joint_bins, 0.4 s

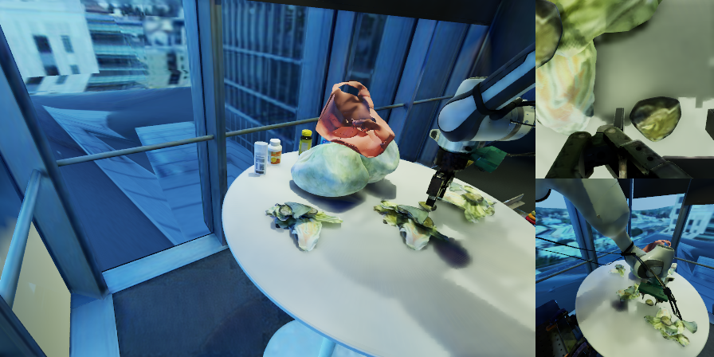R joints -10 40 -11 -106 11 141 -37, 591 -228 34, -2 0 -100, -18 98 1, 76. Camera 312 557 444, 73 -48 -48, -53 -85 5

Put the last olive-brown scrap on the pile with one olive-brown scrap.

127 128 129 128 129 127 128 219
